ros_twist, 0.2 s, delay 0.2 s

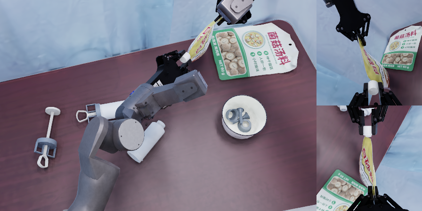R 570 -193 227, 16 39 -91, 80 49 35, 1. L 508 -86 195, 63 -74 -24, -68 -37 -63, 19. Camera 105 85 846, 42 -11 -90, -26 -97 0

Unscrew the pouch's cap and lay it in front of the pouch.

right_twist: {linear: {x: 0.003, y: -0.004, z: 0.003}, angular: {x: 0.00, y: 0.00, z: 0.00}}
right_gripper: {position: 0.000}
left_twist: {linear: {x: -0.005, y: 0.004, z: 0.000}, angular: {x: -1.26, y: 1.43, z: 0.46}}
left_gripper: {position: 0.000}
